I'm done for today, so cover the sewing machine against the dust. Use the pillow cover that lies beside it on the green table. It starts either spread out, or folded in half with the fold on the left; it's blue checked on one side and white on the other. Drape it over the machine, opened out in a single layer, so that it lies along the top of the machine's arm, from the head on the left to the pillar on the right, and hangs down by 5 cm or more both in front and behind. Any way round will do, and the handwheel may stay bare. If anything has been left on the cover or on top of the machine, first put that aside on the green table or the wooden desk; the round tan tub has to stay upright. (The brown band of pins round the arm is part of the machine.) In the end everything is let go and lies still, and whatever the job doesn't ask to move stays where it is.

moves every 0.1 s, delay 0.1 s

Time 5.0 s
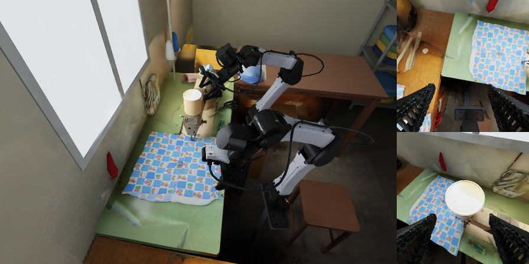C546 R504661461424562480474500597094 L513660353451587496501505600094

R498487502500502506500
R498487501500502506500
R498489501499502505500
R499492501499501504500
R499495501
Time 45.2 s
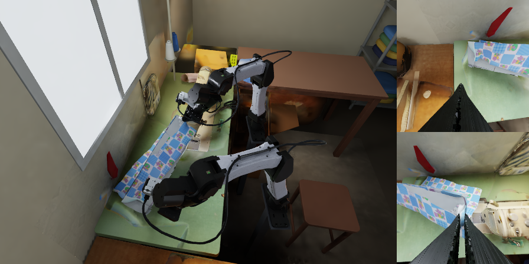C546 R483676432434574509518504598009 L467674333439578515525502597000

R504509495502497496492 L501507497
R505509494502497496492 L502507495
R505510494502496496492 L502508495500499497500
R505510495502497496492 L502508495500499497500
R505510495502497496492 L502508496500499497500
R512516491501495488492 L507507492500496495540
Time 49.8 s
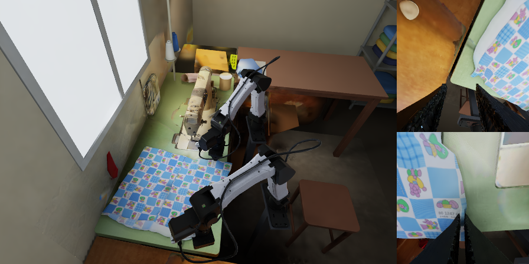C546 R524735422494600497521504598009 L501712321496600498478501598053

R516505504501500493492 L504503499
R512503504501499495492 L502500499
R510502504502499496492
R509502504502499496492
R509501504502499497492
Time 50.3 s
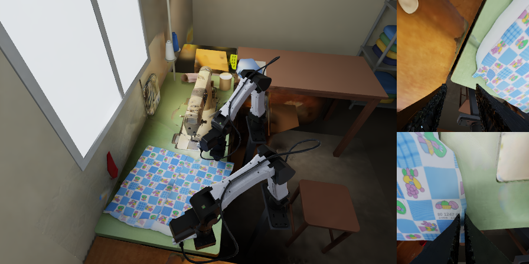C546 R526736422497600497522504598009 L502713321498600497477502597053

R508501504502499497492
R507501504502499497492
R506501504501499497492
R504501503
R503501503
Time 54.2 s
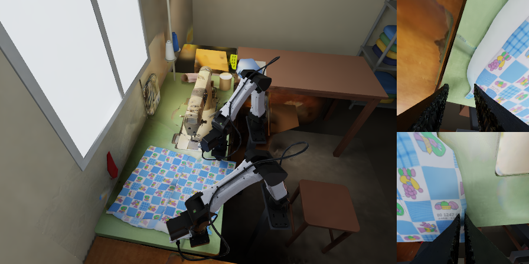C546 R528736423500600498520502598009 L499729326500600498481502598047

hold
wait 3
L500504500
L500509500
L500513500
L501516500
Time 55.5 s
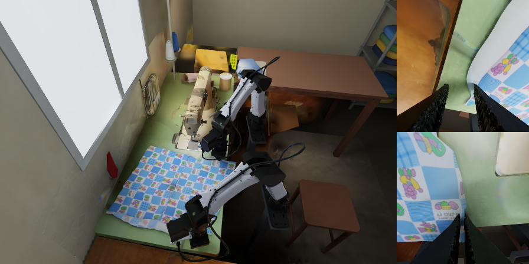C546 R528736423500600498520502598009 L499733327500600499481501598047

L500509499500500500460
L500508500500500500460
L501508493497499499474
L503509485495497499495
L504510486496497499500
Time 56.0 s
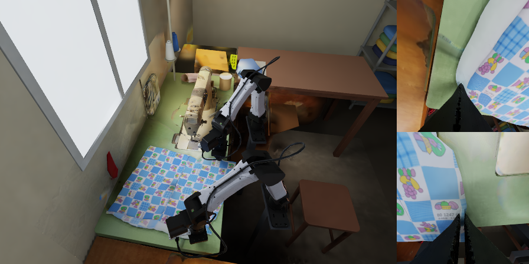C546 R528736423500600498520502598009 L497733331499600502484498599000

L504510486496497499500
L504510486496498499500
L504510486496498499500
L504509486496498499500
L504508486496498498500
L504507486496498499500
L500500500500500500500
hold
L500499499
L500498497
L500497497
L500497497
L500497497
L500497497
L500497497
L500497497
L500497497
L500496497
L500497497
L500497497
L500497497
L499488496
L499480495
L497479491499506500540
L495481489498512500540
L496485488498517500539
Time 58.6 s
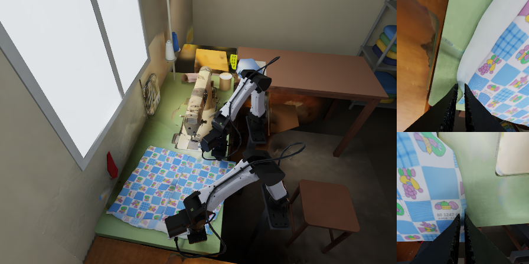C546 R528736423500600498520502598009 L496730330498600501485498599027

L499491490498519498515
L501494491499518497508
L501494490499518497500
L500493488498518498500
L500493488498517498500
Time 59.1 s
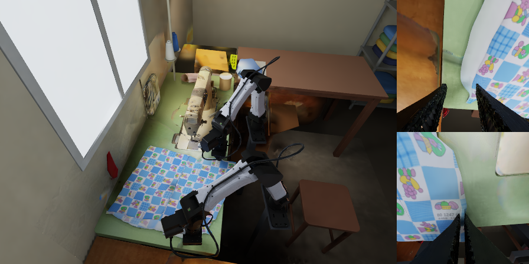C546 R528736423500600498520502598009 L494729328497600499504501600053

L502493491499512498500
L503494493500508498500
L504494495500505498500
L503494495500503498500
L503493495
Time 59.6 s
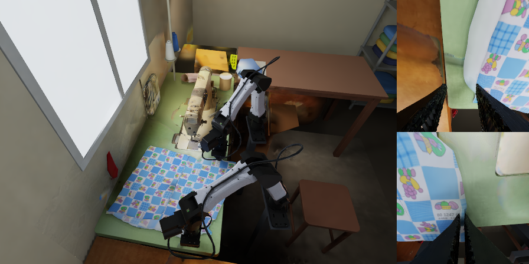C546 R528736423500600498520502598009 L493729326498600498515503599053

L503494495
L503495496
L503497498
L502499500
hold
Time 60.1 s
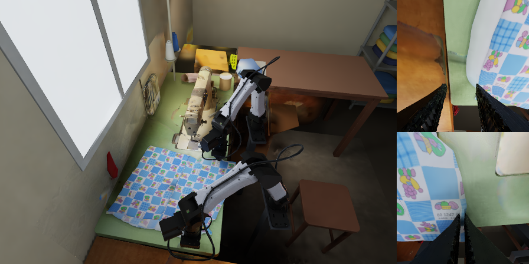C546 R528736423500600498520502598009 L494727325499600498516502599053

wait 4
L499504500
L499508500
L499513500
L499516500
L499519500
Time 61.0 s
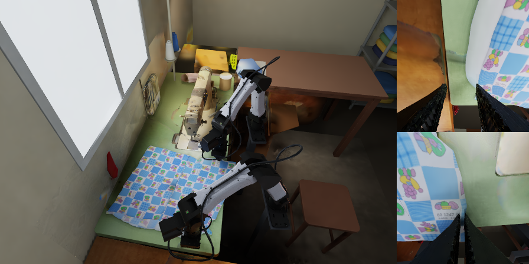C546 R528736423500600498520502598009 L494728325500600498517502599053

L500521500
L500520500
L499516499
L498513499
L498512499499500502460
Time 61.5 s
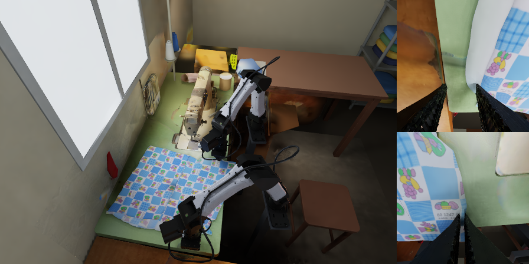C546 R528736423500600498520502598009 L494732325500600498517501599053

L500513500500500501460
L501512499499500501465
L501511498499500501486
L501509499
L501508499
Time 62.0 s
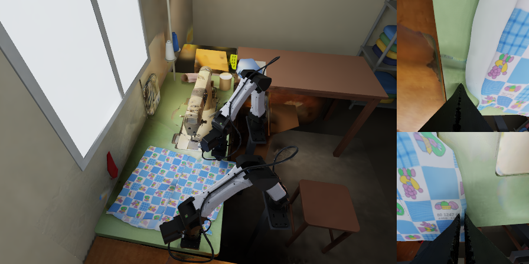C546 R528736423500600498520502598009 L494734325500600499517501599000

L501508499
L501506499
L501505500
L502504500
L502503500
L502502500
L500500500
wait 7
L500488500
L500476500
L504476504500501500540
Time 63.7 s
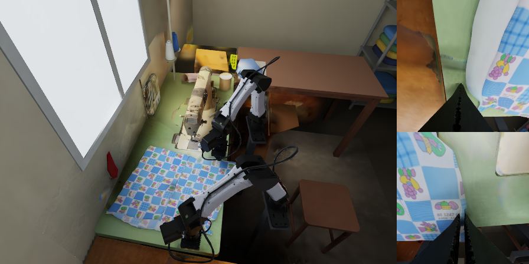C546 R528736423500600498520502598009 L494734325500600499517501599000

L508477507500503500540
L511480510500504501539
L512480515501505501515
L512482517502505501508
L508485516502504501500
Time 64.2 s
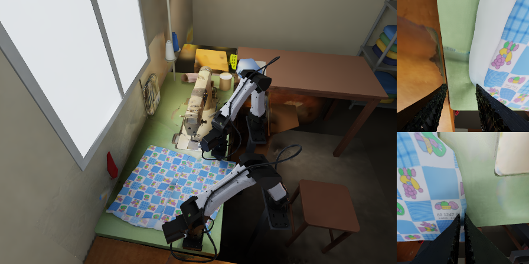C546 R528736423500600498521502598009 L497732324501600497518503598053

L507486516502504502500
L506484516502504502500
L506483516501504503500
L504483515501504504500
L503484513501503503500
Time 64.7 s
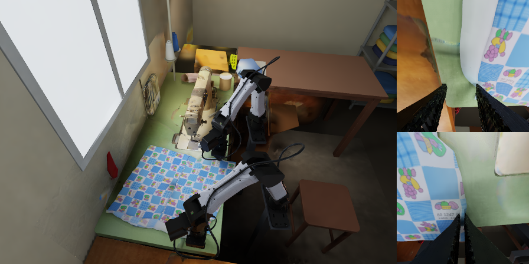C546 R528736423500600498521502598009 L500732327502600497521502598053

L502486513501503502500
L501488512502503502500
L501488512502502502500
L501488511502502502500
L501488511502502502500
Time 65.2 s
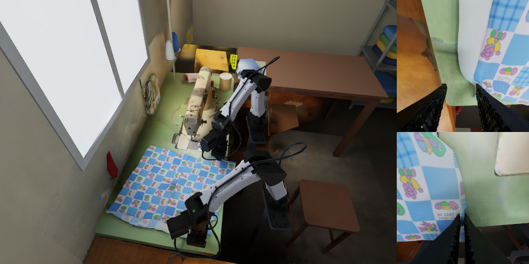C546 R528736423500600498521502598009 L500731327501600497522503597053

L501489510
L501492507
L502496504
L502500502
L502501501
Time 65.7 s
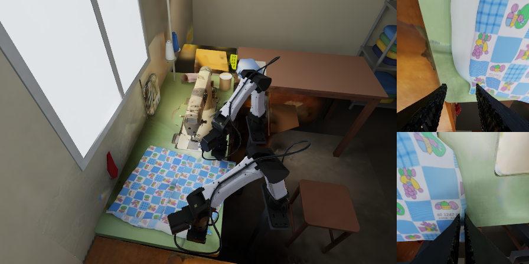C546 R528736423500600498521502598009 L500728330499600498524502597053

hold
hold
hold
hold
hold
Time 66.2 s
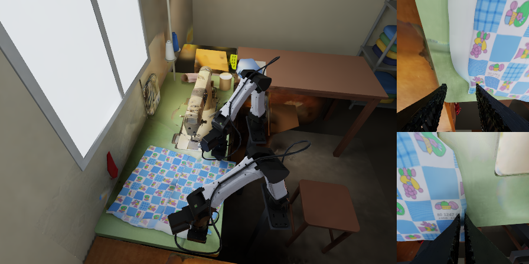C546 R528736423500600498521502598009 L501728330499600499524501597053

hold
L499504499
L500509499
L499512499
L497514497
L493515495
L491518495498500503500
L492518495
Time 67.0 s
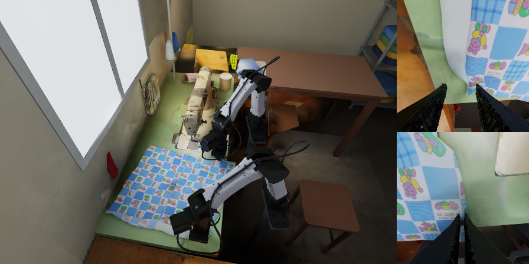C546 R528736423500600498521502598009 L503731331501600500524500597053

L492517495
L492516495
L492516495498499501460
L493516495499499500460
L493516495499499500465
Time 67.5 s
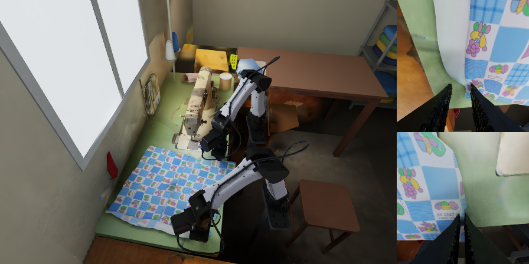C546 R528736422500600496520504598009 L502733332500600500524500597026

R505502506503501499492 L493515491497499500484
R507502511505501498492 L493517490497499500492
R507502512506501498492 L494516490497498500492
R507502511505501498492 L494516490497498500492
R506502510504501498492 L493515491497499500492
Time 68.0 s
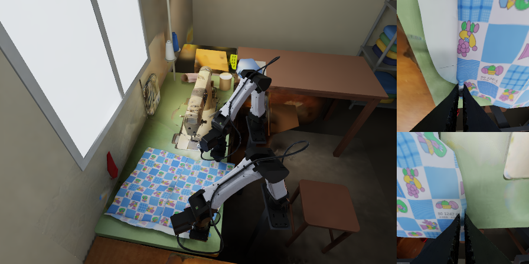C546 R527736421499600494520506598009 L502733333500600501525499597009

R506502508504501498492 L493513492497499500492
R506502508503501498492 L493512492497499501492
R506502507503501498492 L493510492497499501492
R505502507503501498492 L500500500500500500492
R505502506503500499492
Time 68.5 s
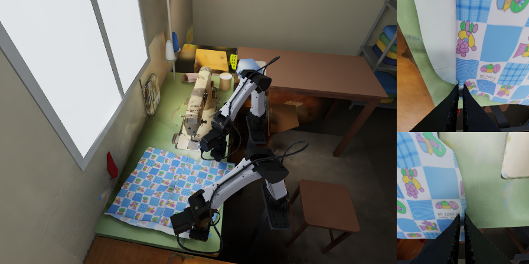C546 R527736421499600495521505598009 L502733333500600501526499597009

R505501506
R504501506 L499501498
R504501506 L499501497
R504501505 L499500497
R503500505 L499500498
R503500505
R503500505
R503500505
R503500505
R503500505
R503500505
R503500505
R503500505
R503500505 L499500498
R503500504
R503500505
R503500505
R494487505503497502492 L502489499499496503492
R486475505503494505492 L504478500498493506492
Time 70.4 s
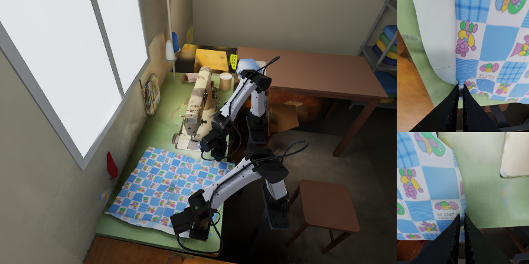C546 R527736422499600496521504598009 L502733333500600502526498597009

R479461505504493509492 L502465502498492510492
R474449503504493513492 L496452502499492515492
R469439501502495517492 L485440501500494519492
R467433500501496519492 L479435503502495520492
R468431500500496520492 L476433503503497520492
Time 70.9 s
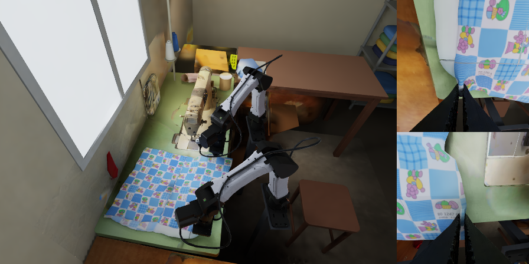C546 R523726424491600503516498599009 L502724334491600500521501598009

R467431500500497521492 L473430503504498521492
R475447499499497517492 L480444503503498517492
R483463499498497512492 L488458502502498513492
R489476498498497508492 L495472501502498509492
R491480496498497506492 L496476500501498507492
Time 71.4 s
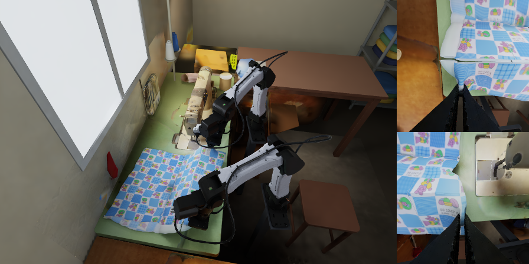C546 R516712425477597506516498599009 L496711336478597503520501598009

R490480495497497506492 L495476499501498508492
R490480495496497506492 L495476498500498508492
R490482494496497506492 L494477497500498507492
R493486495496498505492 L495482498499499506492
R495492496497499503492 L496491500500499503492
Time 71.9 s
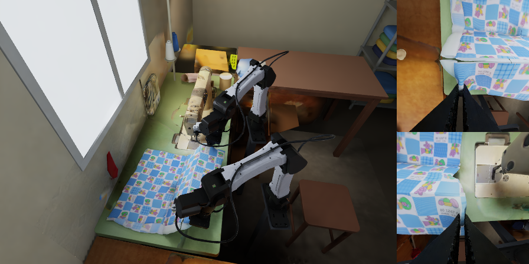C546 R514709425473596505514499599009 L496706335473596503519502598009

R497498497 L498499500
R497501497 L498502500
R497501497 L498502500
R498501497 L498502500
R498501497 L498502500
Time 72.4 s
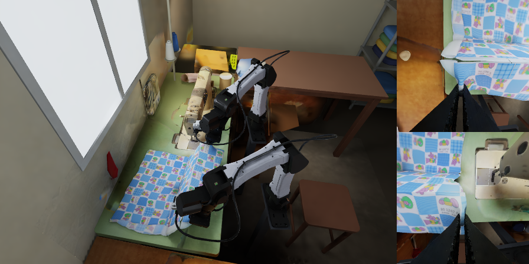C546 R513707425472596504513500599009 L495704335472596503518503598009

R499502497 L498502500
R499502496 L498502500
R499502496 L498502500
R499502497 L498502500
R499502497 L499502500
R499502497 L499503500
R500502497 L499503500
R500502497 L499503500
R500502497 L499503500
R500502498 L499503501
R500502498 L500502501
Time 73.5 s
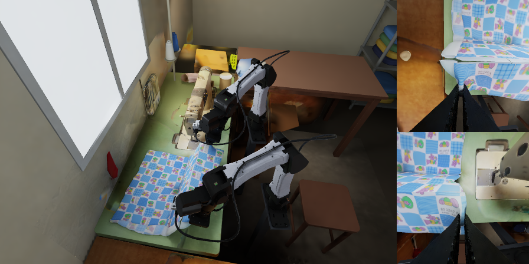C546 R513707425471596503513501599009 L495704335472596503517503598009

R500502498
R501502498
R501502498
R501502499
R486482501501500507492 L487482504501500507492
R472463503502500514492 L472462506503500514492
R459444506504499520492 L459444509504501521492
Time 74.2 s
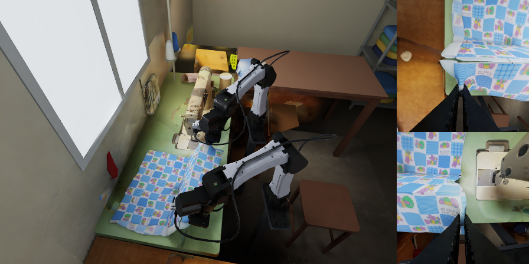C546 R512706424469595503513502599009 L493703334469595502517503598009

R453436510506500524492 L453436514506502524492
R454437515509500524492 L454439518507502523492
R455440518510501524492 L455441521508503522492
R456441520511502524492 L456444524508503522492
R457441521510502524492 L457444525509503523492
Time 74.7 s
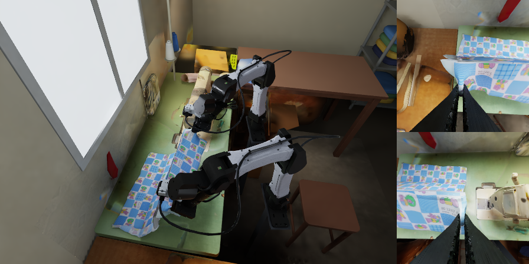C546 R493683424444583502511505599009 L476679334443582502514507599009

R461443525510502525492 L460447529508503524492
R463446529509501526492 L462447533508503526492
R469450535508501525492 L467450540507503524492
R475447540506501524492 L472449545506502523492
R486451545505500519492 L481452550504502518492
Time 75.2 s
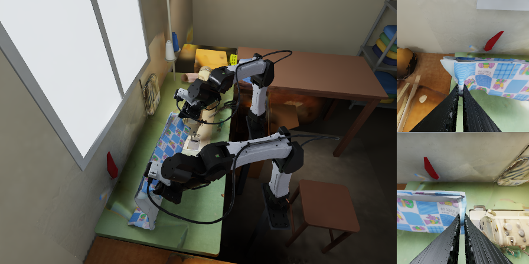C546 R479669433426567509512499599009 L463664343426566508514504599009

R491455546504500515492 L489455550503501515492
R495465537503499510492 L497459540501500512492
R499472534501498508492 L503460538500499511492
R502476534499497508492 L507461539499498510492
R505477537498497508492 L509462542498498510492
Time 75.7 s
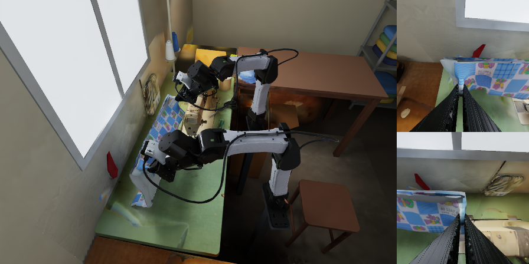C546 R475661451421559514514495599009 L457660361422561513517500599009

R507477540499497509492 L511465544498498510492
R508478538499496509492 L512468542499498510492
R507480537499495509492 L513471541499497510492
R505481525499495508492 L511476529500497509492
R505482524499495508492 L510479529500496509492
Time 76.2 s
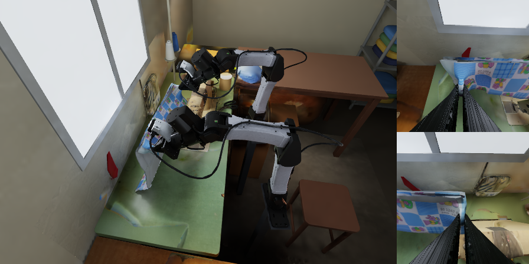C546 R478659470420559516517496599009 L460656380420559514519502598009

R505482527499495508492 L510479531500496509492
R507482533499495509492 L512479537500496509492
R506480527500496509492 L511476532500498509492
R505478524500495510492 L511476529501497509492
R504477525500494511492 L511477529501496509492
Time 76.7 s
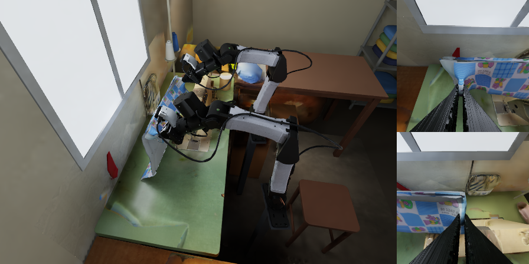C546 R481660484421559516518497598009 L462656395420558514519503598009

R505479532500494511492 L511477536501496509492
R504479526501495510492 L510478531501497509492
R503477524502495511492 L507478529501496509492
R502475524502494512492 L505479529501496508492
R504475531501494512492 L505479536501496508492
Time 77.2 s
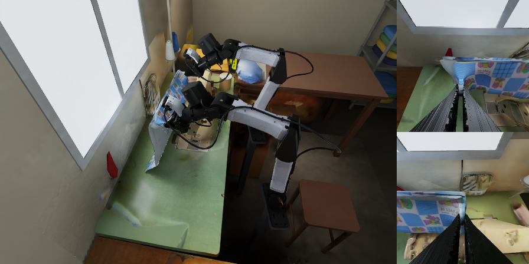C546 R483660498421559514517499599009 L466655408418556513518503598009

R504476526502496511492 L504481532501497507492
R503477524503495511492 L504486529501496506492
R502477525503494511492 L504487529501495506492
R502477532503494511492 L505487537501495506492
R500478527504495510492 L506486531501496505492
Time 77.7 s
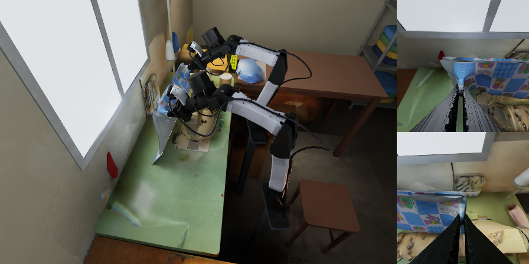C546 R487659512419557513517501599009 L468653423416553514519504598009

R497478526504494510492 L506487529500496505492
R496475527505493510492 L507487528500495504492
R497473534505493511492 L507487536500496505492
R498475529506495509492 L508488529501496505492
R502478526506494508492 L511491526500496504492
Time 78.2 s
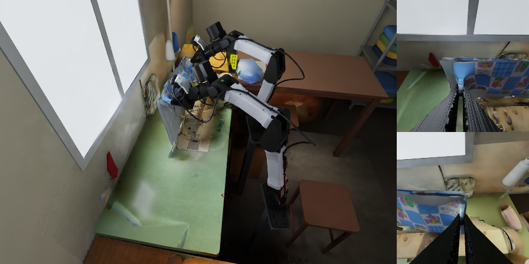C546 R489659527418555513518503598009 L470652439415551515520503598009

R506478526505494508492 L514491525499495504492
R509477527505494508492 L515490528499496504492
R520481527504496504492 L526492529498496500492
R526484521503495499492 L533494522497496496492
R524484512502494498492 L532495512496495495492
